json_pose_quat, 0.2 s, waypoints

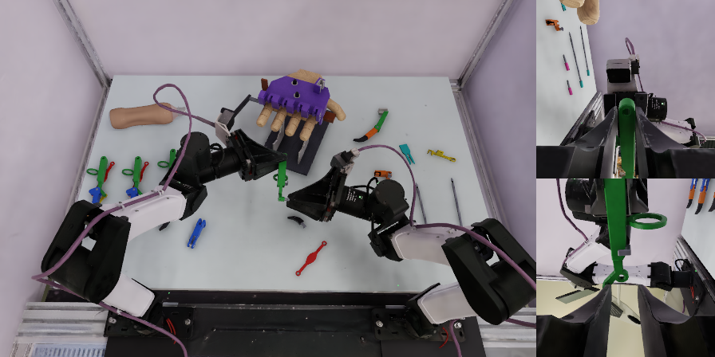R 212 -20 219, 29 95 9, 3 8 -100, 25. L 308 13 230, 44 -89 -7, -5 -10 99, 16. Camera -174 18 958, 51 2 -86, 2 -100 -1
{"right": {"position": [0.212, -0.020, 0.219], "rotation": [0.729, -0.668, 0.100, -0.110], "gripper": 0.025}, "left": {"position": [0.308, 0.013, 0.230], "rotation": [0.657, 0.718, 0.136, 0.185], "gripper": 0.016}}

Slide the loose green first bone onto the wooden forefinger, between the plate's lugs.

{"right": {"position": [0.227, -0.010, 0.228], "rotation": [0.730, -0.663, 0.104, -0.131], "gripper": 0.026}, "left": {"position": [0.308, 0.014, 0.230], "rotation": [0.657, 0.718, 0.138, 0.184], "gripper": 0.000}}
